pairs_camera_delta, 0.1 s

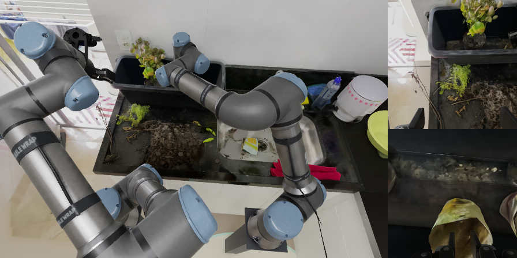R -58 -212 1163, -2 53 85, 100 -1 2, 22. L -331 -172 759, 0 4 100, 100 10 -1, 88. Camera 993, 1 -54 -84

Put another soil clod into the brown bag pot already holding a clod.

R: position x=+0 y=-9 z=-14 grip=+12 | L: grip=+1
